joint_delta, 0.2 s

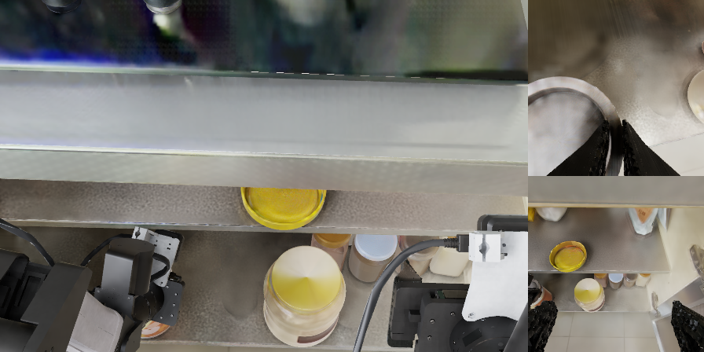R joints -19 51 65 -49 -16 -11, 272 -235 552, 84 0 -55, 0 -100 0, 94. L joints -11 128 46 33 1 2, 423 98 154, 63 -16 -76, -24 -97 0, 14. Camera 35 -69 1099, 52 2 -85, 3 -100 0

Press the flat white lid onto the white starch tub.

L500505504485486484495
